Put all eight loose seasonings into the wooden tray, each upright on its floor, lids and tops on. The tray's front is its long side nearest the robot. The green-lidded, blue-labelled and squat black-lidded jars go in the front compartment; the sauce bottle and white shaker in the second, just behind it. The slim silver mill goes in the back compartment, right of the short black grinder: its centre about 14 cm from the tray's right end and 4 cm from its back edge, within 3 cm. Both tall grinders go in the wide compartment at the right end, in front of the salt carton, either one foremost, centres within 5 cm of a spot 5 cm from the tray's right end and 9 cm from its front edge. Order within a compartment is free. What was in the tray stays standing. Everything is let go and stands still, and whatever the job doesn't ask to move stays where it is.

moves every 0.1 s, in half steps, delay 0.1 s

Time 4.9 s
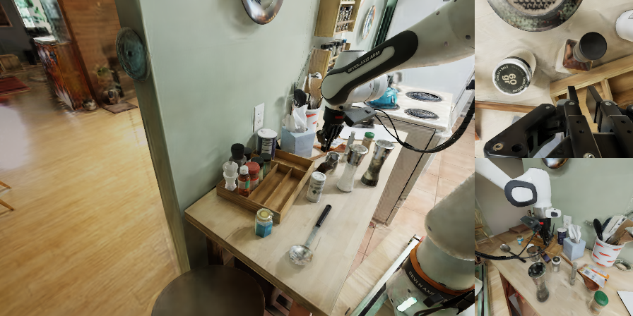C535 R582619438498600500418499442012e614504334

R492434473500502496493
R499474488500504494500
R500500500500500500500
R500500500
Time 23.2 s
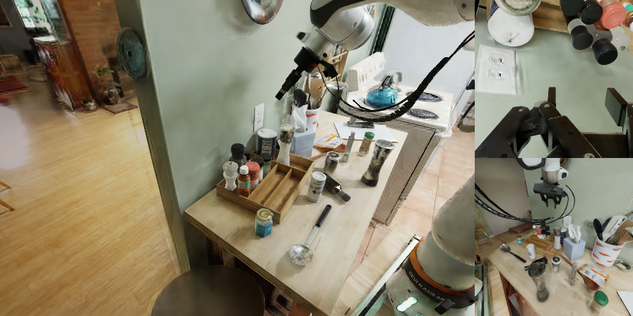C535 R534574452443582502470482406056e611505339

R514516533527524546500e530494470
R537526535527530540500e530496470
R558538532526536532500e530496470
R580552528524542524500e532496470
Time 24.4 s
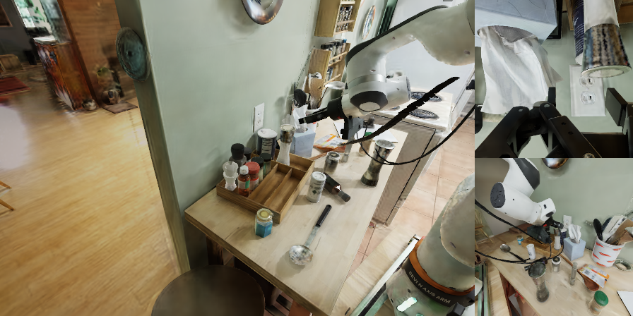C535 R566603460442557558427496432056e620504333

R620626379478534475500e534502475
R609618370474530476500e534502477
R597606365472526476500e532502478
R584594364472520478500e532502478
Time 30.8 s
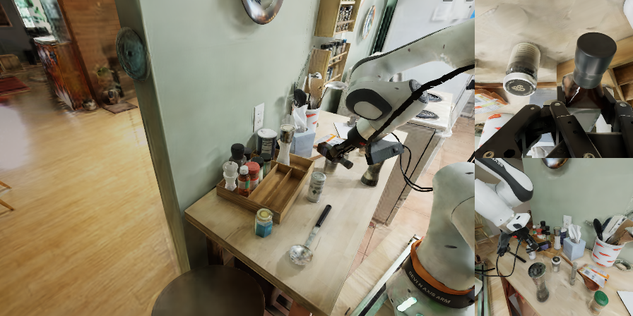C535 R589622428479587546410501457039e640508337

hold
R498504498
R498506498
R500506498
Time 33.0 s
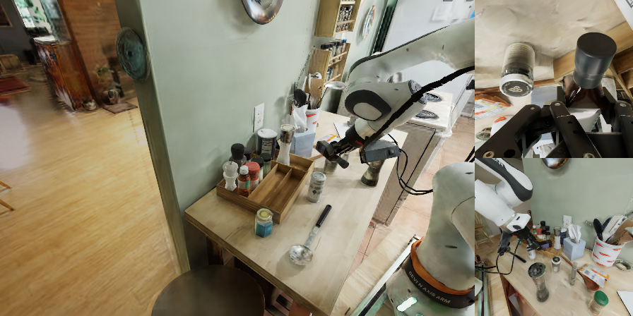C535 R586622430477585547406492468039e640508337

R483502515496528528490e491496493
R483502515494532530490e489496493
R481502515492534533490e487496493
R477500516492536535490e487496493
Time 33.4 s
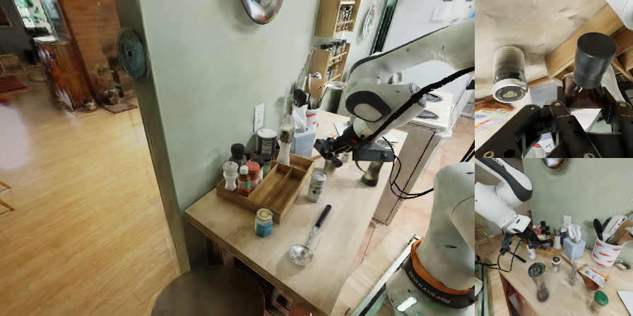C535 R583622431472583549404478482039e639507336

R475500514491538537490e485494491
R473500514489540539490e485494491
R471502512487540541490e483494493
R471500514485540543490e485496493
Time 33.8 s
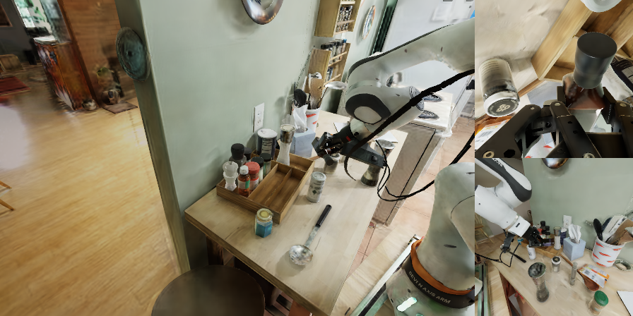C535 R578621433466579550409459502039e638507335

R473500514483540545490e487496493
R471498512481542547490e487496493
R469498508479540548490e487496491
R469498508477540548490e485496493
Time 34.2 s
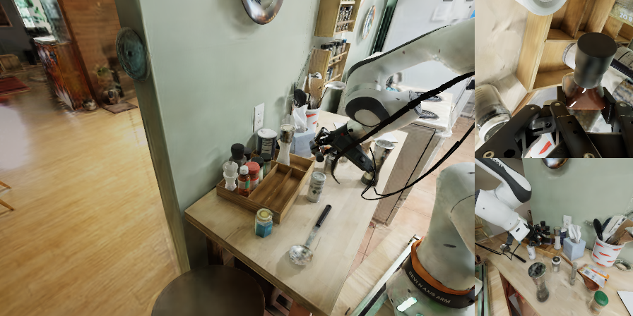C535 R573621435458575551423441524039e636506335

R469498508475540548490e483496493
R466500506473540548490e483496493
R466500504472538550490e483496493
R466500504470538550490e484496495
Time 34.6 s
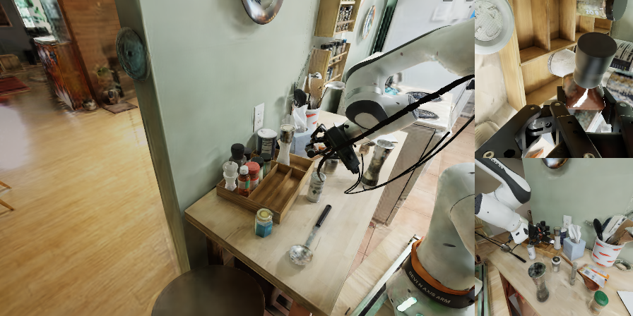C535 R567620436451570551446429545039e634506334

R468500502467536548490e485496493
R468498500465536549490e486496495
R468498498463534549490e486496495
R470498496463534547490e486496495
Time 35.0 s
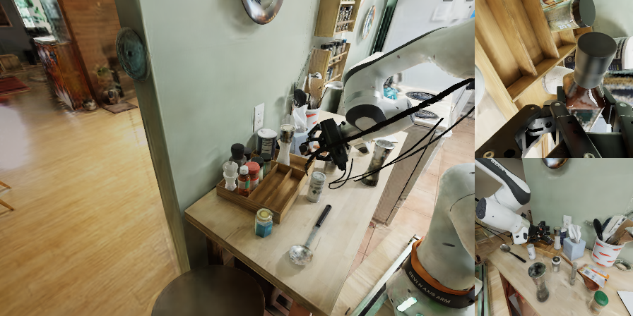C535 R561619436443566549474429565039e632505334

R472498496463532545490e486498495
R471498494461530545490e488498495
R471498494461530543490e488498497
R473498494461528541490e488498497
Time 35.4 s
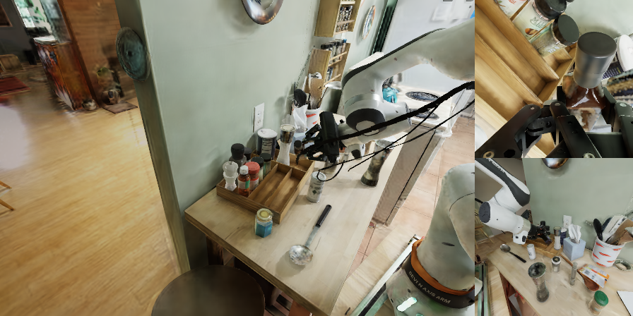C535 R554619434436561546503442582039e630505333

R473498492461526541490e488498497
R475498492463524539490e488498497
R479498491463524537490e490498497
R481498491464522533490e492498497
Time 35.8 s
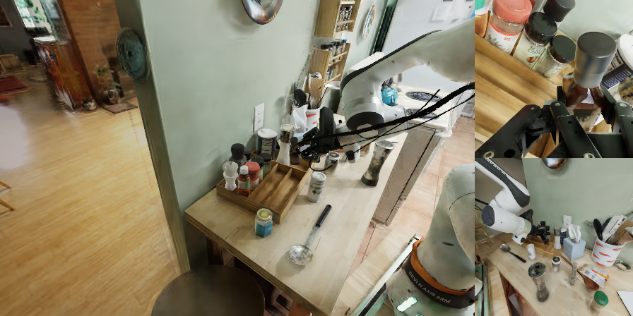C535 R550619432431558543521459589039e628505333

R481496493466520531490e492498497
R481496493468518530490e492498499
R483496493470516528490e494498498
R488496495472516524490e494500498
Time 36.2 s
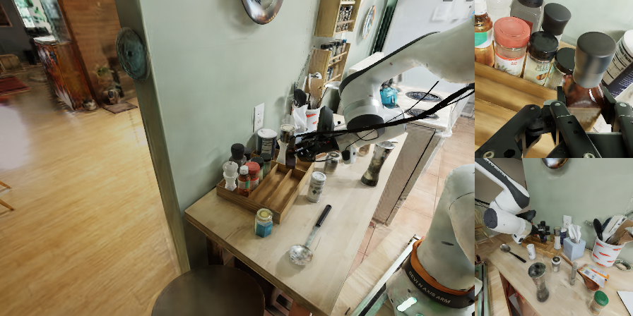C535 R547619431427555540533478592039e627505333

R492496495474514522490e496500496
R492496497477512520490e496500496
R494496498481510517490e496500498
R496496500487508515490e498500498
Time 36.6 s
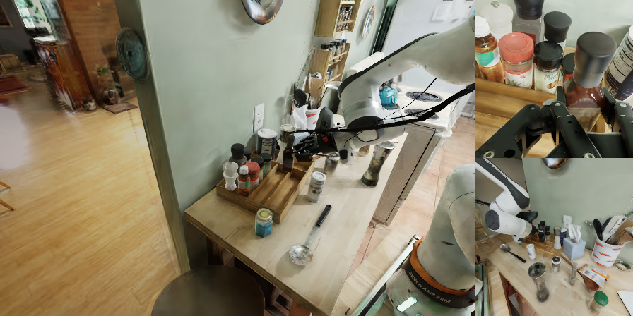C535 R544619429425554537540493591039e626504333

R500494502491506511490e498500498
R502494502495504508490e500500496
R502494504497504508490
R502494504498502506490
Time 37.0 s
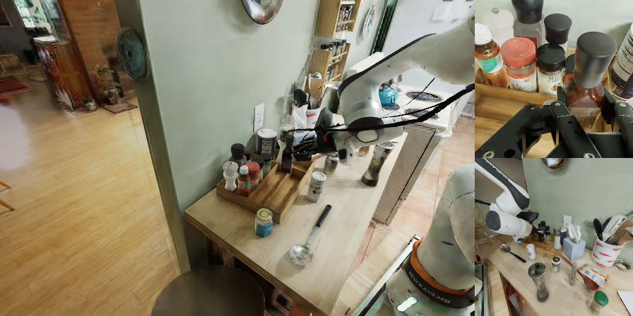C535 R544619429424553537542498591039e626504333

R504494504498502506490
R504494504498502506490
R504496504
R502498502
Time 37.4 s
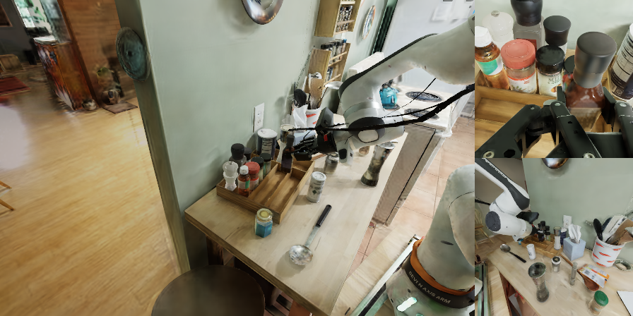C535 R544619429423552537543499590039e626504333

hold
hold
hold
hold
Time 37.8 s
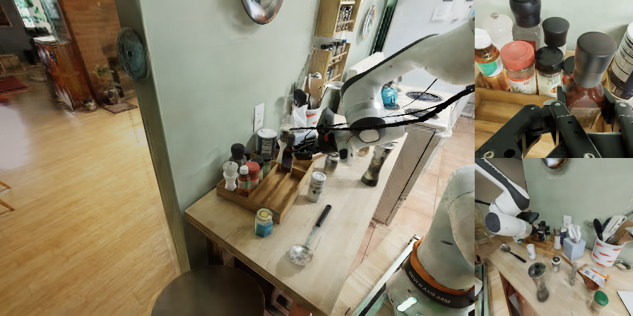C535 R544618429423552537543500590039e625504333

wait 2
R485510511
R468522522
R460534529
R458544535
R468544530
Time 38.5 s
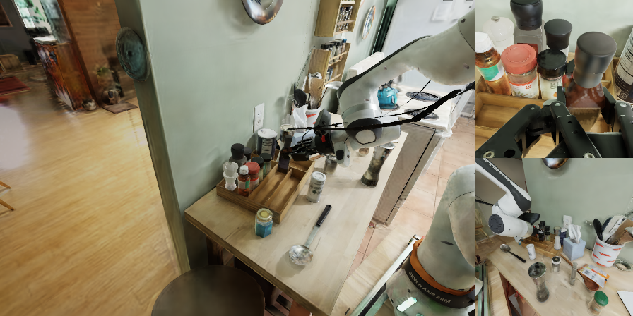C535 R541620430421551536543503590039e622504335

R478540528506500496490
R486526523506500496490
R491514519506502496490
R493524517508502497490
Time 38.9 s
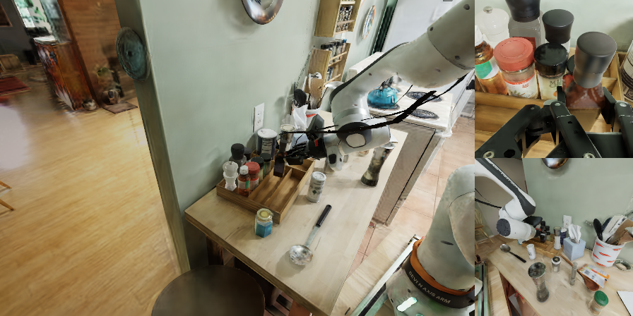C535 R538626432422552535543503590039e613505340

R495536514508500497490
R495552512508500497490
R499564514508500497490
R501556516508502495490
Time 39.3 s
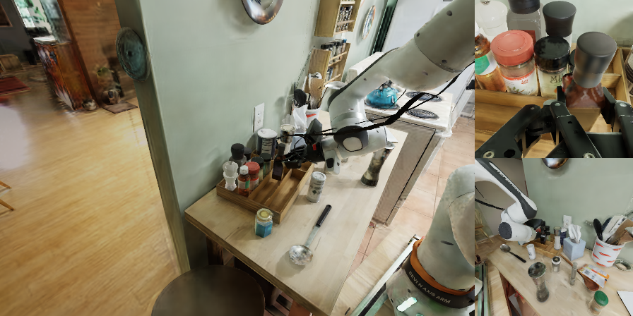C535 R537631431422551535543504590039e609506342

R503544520508502495490
R504524522508502495519
R502510522508500497519
R503504520508502497519
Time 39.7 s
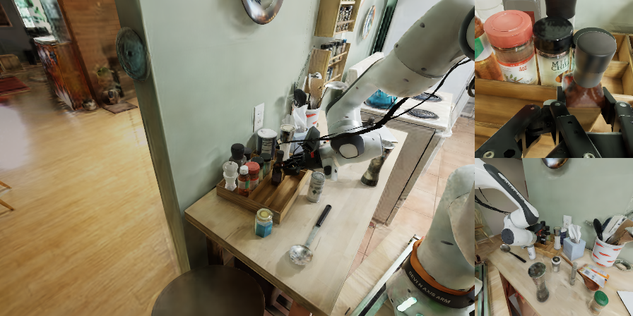C535 R537637431422552535543504590046e603507346

R507506518508502497513
R513468513508502495500
R517430511508502495500
R526396500506500496500
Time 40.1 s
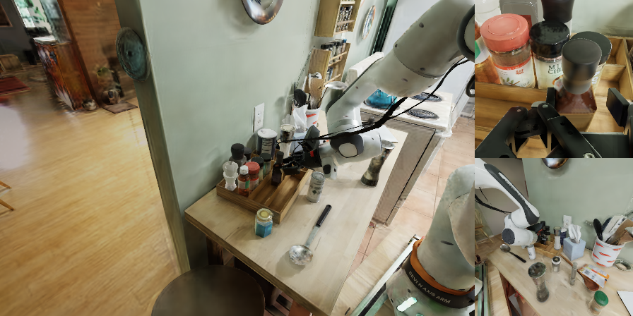C535 R537636433422551535543503590058e605507345

R535370487
R546360475
R557362462
R569372451
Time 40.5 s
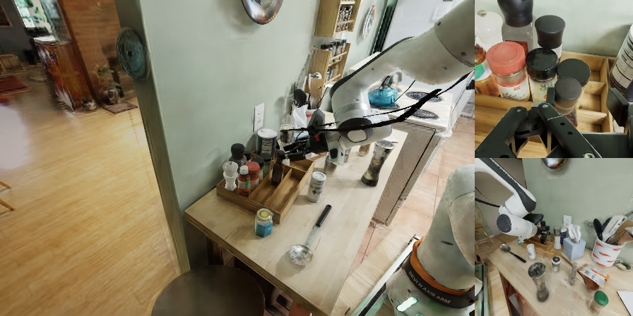C535 R541620434423553536542500591058e619505337

R576378444
R557414452
R535448461
R518480471
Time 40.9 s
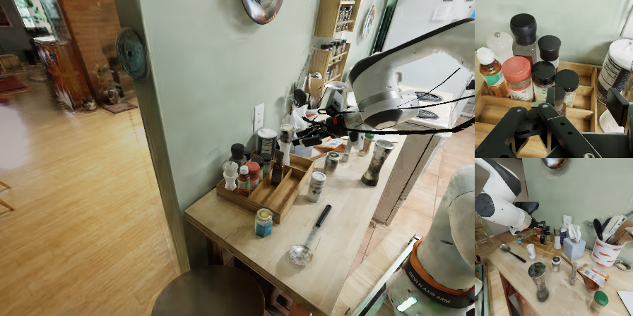C535 R549604430422552536542500591058e638507323

R509500479
R505506488
R505506492
R504502494
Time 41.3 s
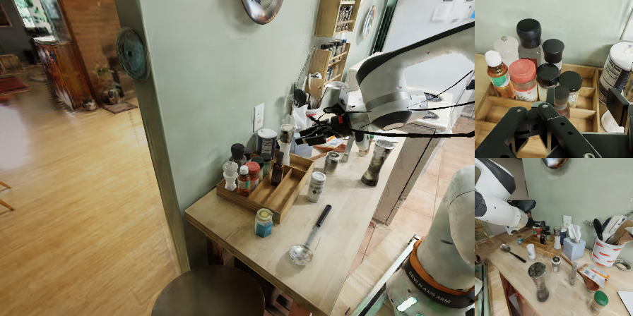C535 R550602428422551536542500591058e643508320

R504500496
hold
hold
hold
